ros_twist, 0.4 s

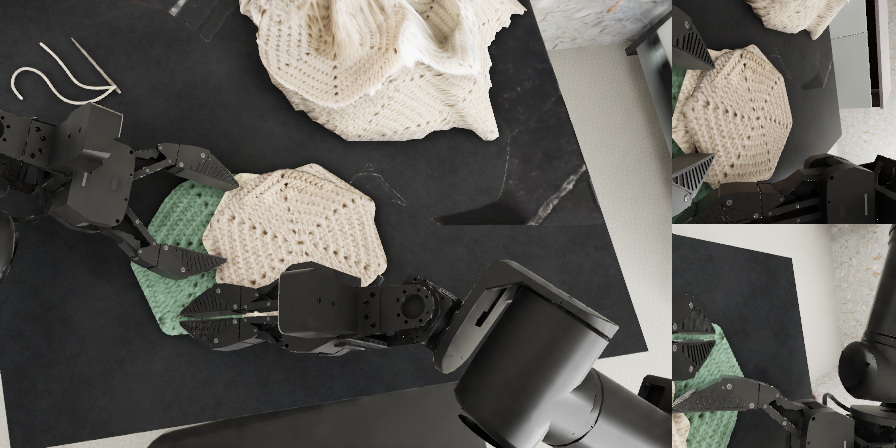R 262 161 24, 16 76 -64, 98 -20 0, 5. L 358 117 20, -27 -84 -48, -95 31 -1, 79. Camera 175 169 734, 22 -23 -95, -20 -96 18

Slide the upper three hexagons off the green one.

right_twist: {linear: {x: 0.000, y: 0.003, z: -0.003}, angular: {x: 0.00, y: 0.00, z: 0.00}}
right_gripper: {position: 0.004}
left_twist: {linear: {x: -0.004, y: -0.147, z: -0.001}, angular: {x: 0.02, y: 0.00, z: -0.19}}
left_gripper: {position: 0.078}
